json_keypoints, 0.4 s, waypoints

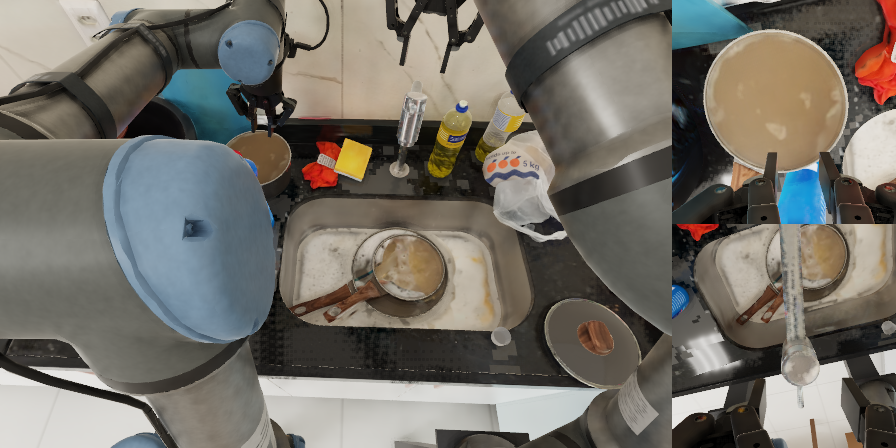R 531 -106 442, -34 9 -94, -26 -96 1, 52. L 628 183 204, -3 17 -98, -16 -97 -16, 30. Camera 71 -4 786, 49 3 -87, 4 -100 -2
{"right": {"points": [572.0, -116.0, 554.9, 540.9, -70.8, 442.2, 521.8, -140.7, 442.8]}, "left": {"points": [631.9, 162.3, 322.3, 623.6, 158.4, 200.1, 631.8, 207.1, 208.3]}}

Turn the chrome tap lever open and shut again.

{"right": {"points": [565.7, -114.6, 537.6, 534.9, -69.6, 424.7, 515.5, -139.6, 425.5]}, "left": {"points": [631.8, 162.2, 322.4, 623.5, 158.6, 200.2, 631.6, 206.7, 208.3]}}
